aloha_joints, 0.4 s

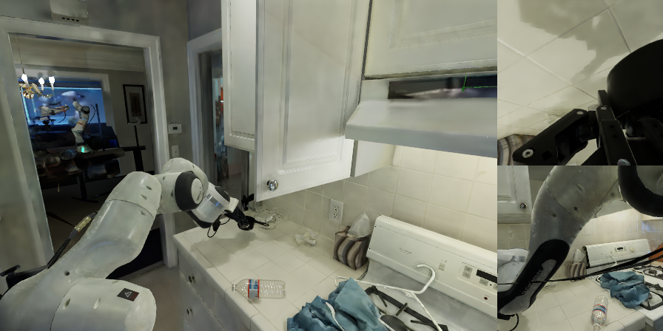R joints 39 58 -11 -70 -49 142 112, 763 367 83, 64 -28 -72, 57 80 19, 7. Camera -34 -443 698, 68 69 -26, 71 -70 0
[0.686, 1.017, -0.193, -1.215, -0.858, 2.477, 1.955, 0.09]

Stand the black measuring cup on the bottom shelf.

[0.701, 0.932, -0.213, -1.324, -0.886, 2.496, 1.979, 0.01]
